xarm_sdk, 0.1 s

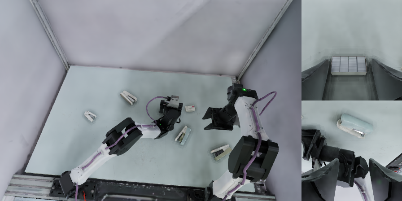R 313 -283 158, 0 21 -98, -100 -5 -1, 49. L 496 -128 18, 98 -10 -15, -9 -100 3, 70. Camera -84 -28 938, 54 2 -84, 7 -100 2
right.set_servo_cartesian([313.2, -283.2, 158.4, -179.6, 12.0, -86.9])
right.set_gripper_position(480)
left.set_servo_cartesian([496.0, -128.4, 17.8, 170.4, -81.3, 4.1])
left.set_gripper_position(677)

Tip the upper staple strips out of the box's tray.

right.set_servo_cartesian([313.2, -283.2, 158.4, -179.5, 12.0, -86.8])
right.set_gripper_position(486)
left.set_servo_cartesian([495.0, -127.5, 13.0, 174.3, -80.7, -0.3])
left.set_gripper_position(630)
